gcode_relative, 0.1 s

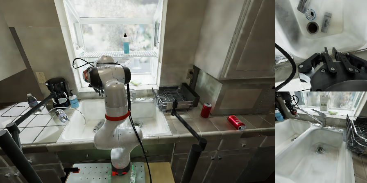R 594 236 112, 12 3 -99, 16 99 5, 21. Camera -478 -87 735, 88 -2 -48, -3 -100 0

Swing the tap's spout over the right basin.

G91 G1 X7.8 Y-15.8 Z12.7 A-0.3 B-2.4 C2.2 S0.4
